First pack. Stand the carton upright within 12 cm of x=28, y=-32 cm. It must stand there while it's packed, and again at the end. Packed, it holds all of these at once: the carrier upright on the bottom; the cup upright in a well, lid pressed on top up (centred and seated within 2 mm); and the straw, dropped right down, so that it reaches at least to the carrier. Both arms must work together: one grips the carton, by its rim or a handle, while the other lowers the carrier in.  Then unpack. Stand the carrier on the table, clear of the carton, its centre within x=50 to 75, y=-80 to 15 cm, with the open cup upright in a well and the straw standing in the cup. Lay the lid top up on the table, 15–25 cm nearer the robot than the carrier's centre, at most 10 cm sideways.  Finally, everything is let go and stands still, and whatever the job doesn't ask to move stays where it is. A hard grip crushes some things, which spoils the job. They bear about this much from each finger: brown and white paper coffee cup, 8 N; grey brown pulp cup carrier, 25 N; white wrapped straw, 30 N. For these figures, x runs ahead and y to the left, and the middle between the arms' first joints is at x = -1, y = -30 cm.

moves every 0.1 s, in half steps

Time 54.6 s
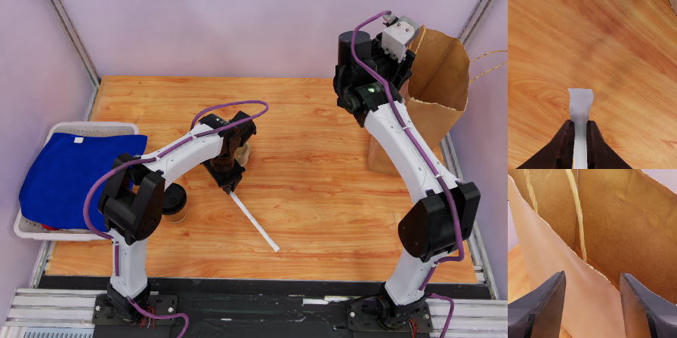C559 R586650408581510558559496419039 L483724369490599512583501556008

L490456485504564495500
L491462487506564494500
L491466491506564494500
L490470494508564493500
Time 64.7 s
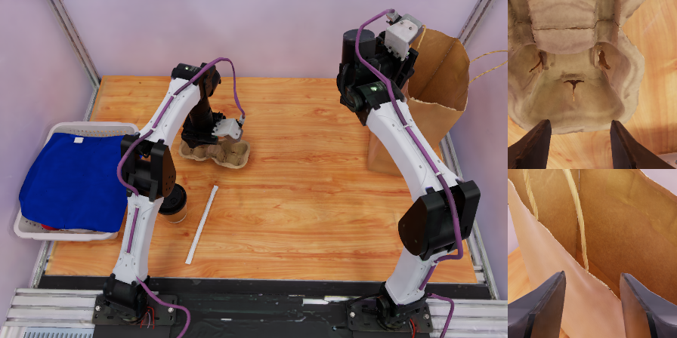C559 R589650410581510558559496419039 L459723406504600496473497404039

R536514533 L501554515
R532512530 L501554511
R525508525 L500544509
R520504521 L499536510
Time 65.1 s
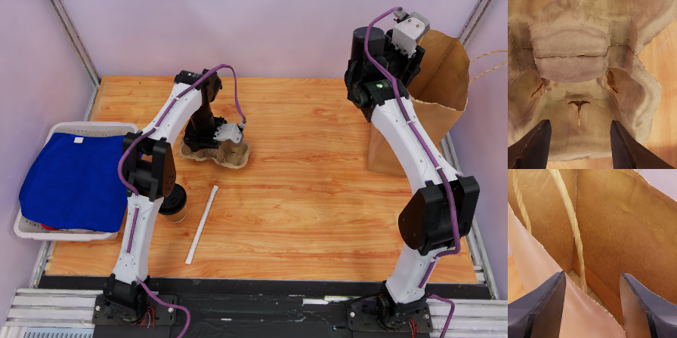C559 R593652414581511558559495419039 L460729407504600496473497404039

R519502519 L500532509
R521502518 L499528507
R521500518 L499526507
R526498518 L497528504
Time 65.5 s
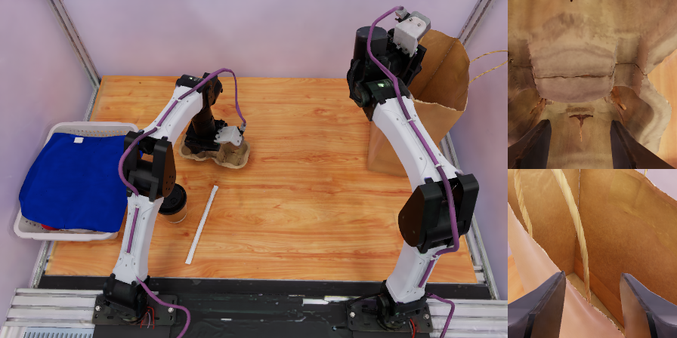C559 R595653416580511559559494420039 L460732408505600496473498404039

R522496515 L497522504
R514492513 L496518502
R509492509 L497512504
R508490507 L497508504
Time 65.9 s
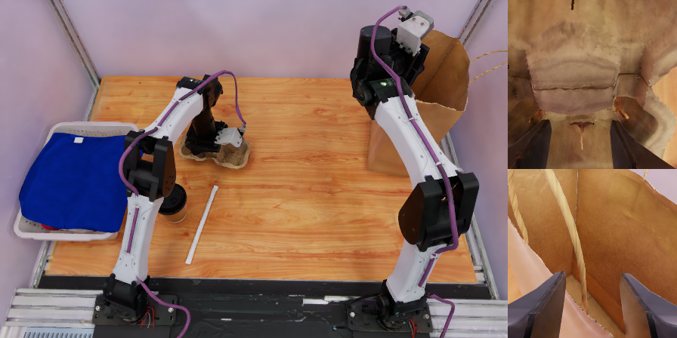C559 R596654417580511558559494420039 L460734408505600497473498404039

R507490505 L496508502
R507490505505500502460 L496508502
R506492503504500500460 L496506500
R505494504504500500474 L498504501
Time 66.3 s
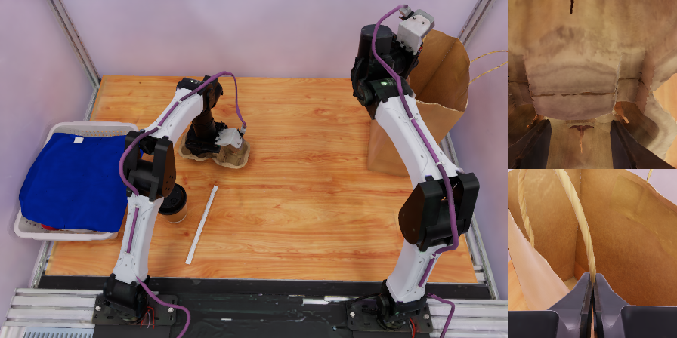C559 R596653417580511559560495420003 L460735408505600497473498404039

R504496503
hold
L496498502
L497498499500500500529
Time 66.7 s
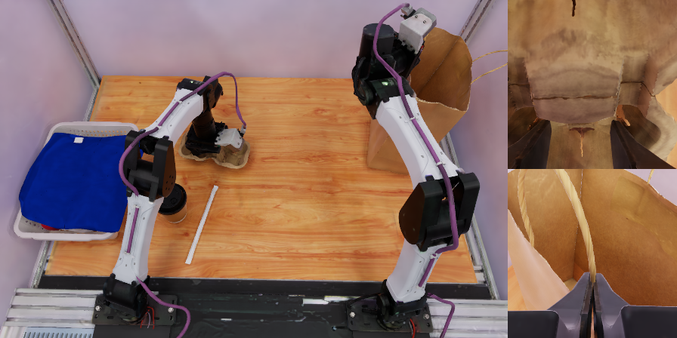C559 R597652417580510559559496420003 L460735408505600497474498403043

R500504500 L497498499500500500529
R500506500 L497498499500500500521
R499506498 L500498500500500500507
R499506498 L500498500500500500507
R499506498 L500498500500500500507
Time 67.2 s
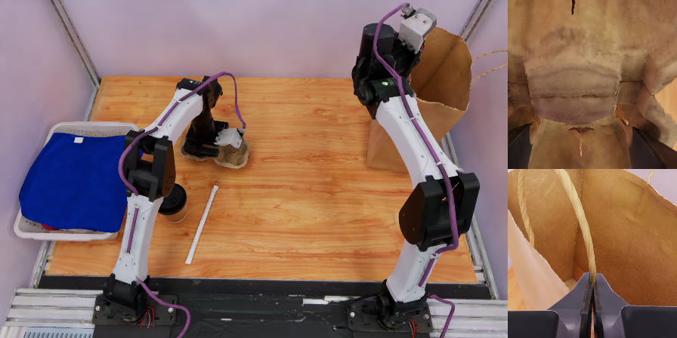C559 R597652418580510559559497420003 L460735408505600497474498403061

R502506499 L501498502500500500507
R502504499 L501498502500500500507
R502504499 L501498502500500500507
L501498502500500500507
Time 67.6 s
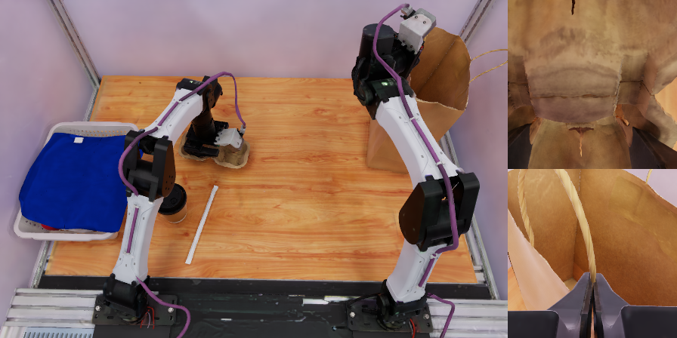C559 R597652418580510559560497420003 L460735408505600497474498403061

L501498502500500500507
L501498502500500500507
L501498502500500500507
L500500500500500500507
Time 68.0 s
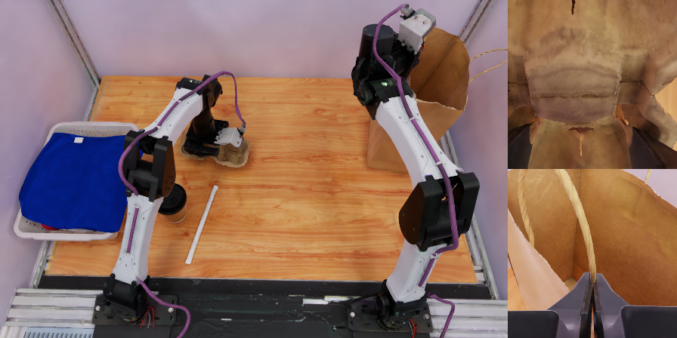C559 R597653418580510559560496420003 L460734408505600498474499403061

L499502498498500501507
L498504496498500501507
L498504496498500501507
L499504498498500501507
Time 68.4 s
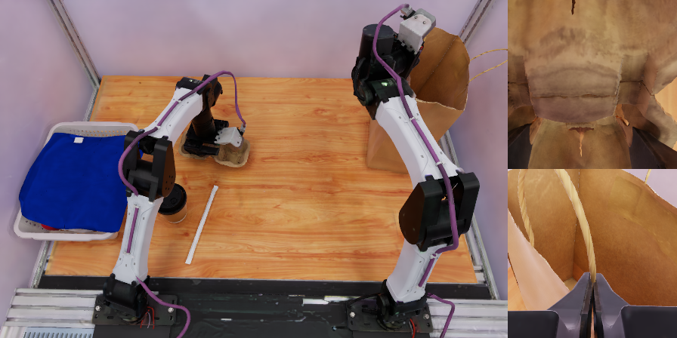C559 R597653418580510559560496420003 L460734408505600498474499403061

L499504498498500501507
L499504498498500501507
L500504500500500500507
L500504500500500500507
L500504500500500500507
L500504500500500500507
L500504500500500500507
L500504500500500500507
L500504500500500500507
L500504500500500500507
L500504500500500500507
L500504500500500500507
L499504498500500500507
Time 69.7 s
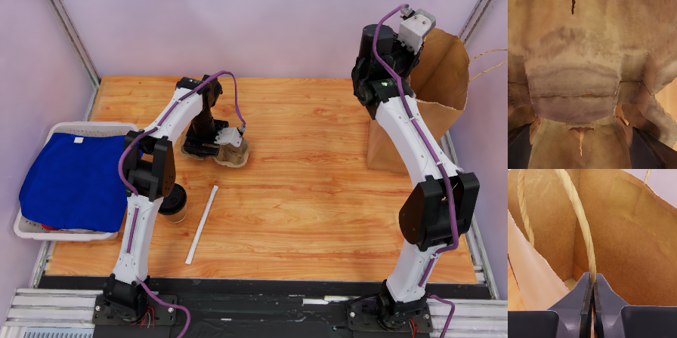C559 R597653417580510559560496420003 L460734408505600497474499403061

L499504498498500501507
L499502498498500501507
L500500500500500500507
L501500502500500500507
R524496494 L501476502500500500507
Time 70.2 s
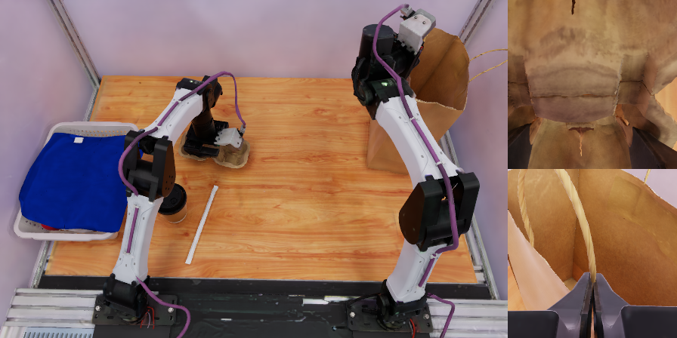C559 R597653417580510559560496420003 L460735408505600497474498403061

R548492488 L501454502500500500507
R562486484 L500428491504496498507
R561482483 L497418474503492496507
R551480486 L494416455499490494507
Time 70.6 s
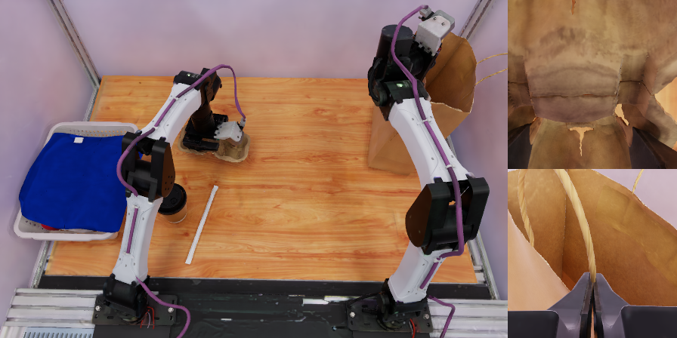C559 R607652415582510557558496418003 L460727408506600500476501403061

R529484491500494500498 L495420462502492495506
R528486494500494500498 L498416451505486488507
R528484494500494500498 L499426436507482485507
R537482489 L499430423507476480507
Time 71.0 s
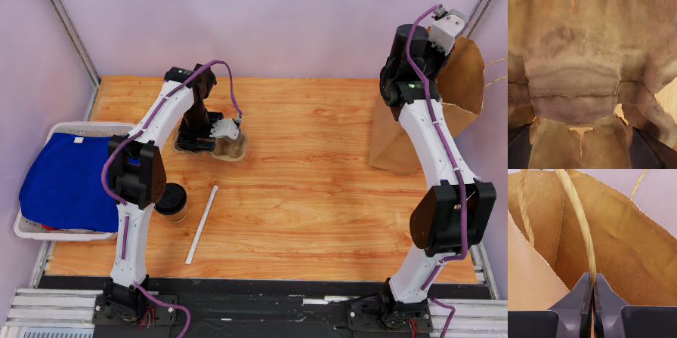C559 R612651414581511557558496419003 L458717400507600500482501402061

R531482490 L505436451512480480507
R513478491502494499498 L511432462517478477507
R494472494502492499498 L512438459517478477507
R485464493502490499498 L507440442514474476507
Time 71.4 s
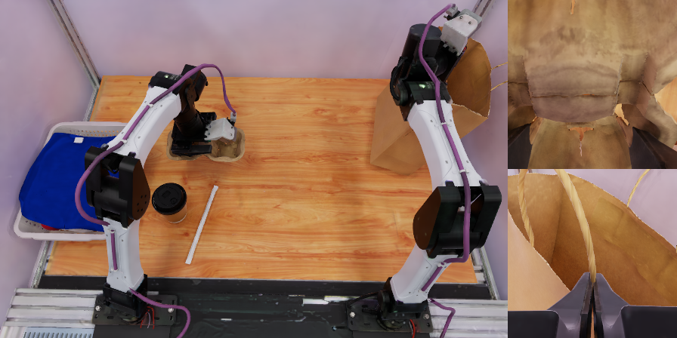C559 R617651414581511557558496419003 L457708391514599507493508401061

R485464493502492499498 L509446458514480479507
R476456486504488498498 L512434464517478477507
R467448482504484498498 L511436462516476475507
R461442478505480497498 L508442452512472475507
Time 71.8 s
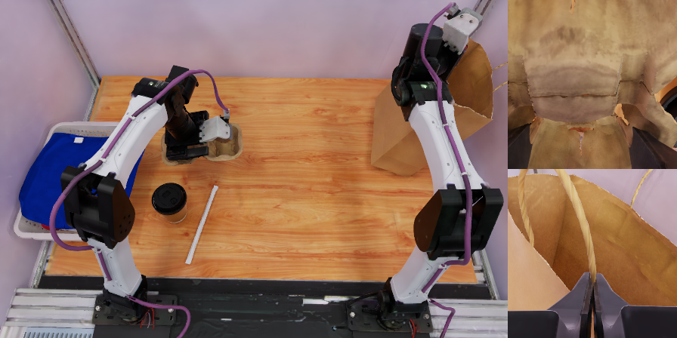C559 R616649413579512560560495421003 L456700384520597516505515401061

R443440472505472497498 L505426451513468474507
R431438469508466498498 L506416456516466471506
R433442473510466497498 L506430465512470475507
R422448470512460498498 L502432470508466473507
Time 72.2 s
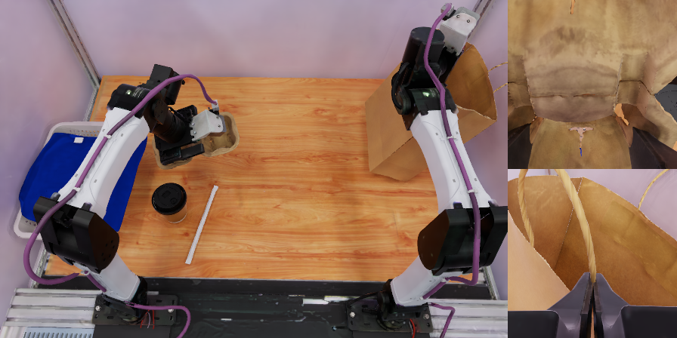C559 R608645408572512569570494429003 L456687377526593527522522405061

R413458466512452498498 L499430473505462472507
R423464476512460498498 L499446482503468476506
R417454477517454498498 L499428489504464475507
R412448477522450499498 L498414496507462471507
